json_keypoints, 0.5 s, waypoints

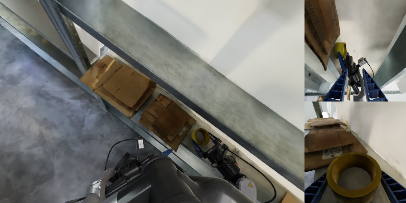R 312 57 22, 35 89 -31, 93 -37 0, 92. L 124 178 102, 91 -41 0, 0 0 100, 32. Camera 8 333 735, 38 8 -92, 59 -79 18
{"right": {"points": [270.0, -49.2, 58.5, 259.8, 77.6, 21.8, 364.0, 36.6, 21.9]}, "left": {"points": [14.1, 226.9, 101.2, 123.7, 178.2, 127.3, 123.8, 178.1, 75.7]}}

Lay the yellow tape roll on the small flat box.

{"right": {"points": [269.7, -49.6, 67.5, 279.3, 69.8, 31.3, 345.3, 43.2, 30.9]}, "left": {"points": [14.0, 226.7, 101.1, 123.6, 178.0, 127.5, 123.8, 178.0, 75.1]}}
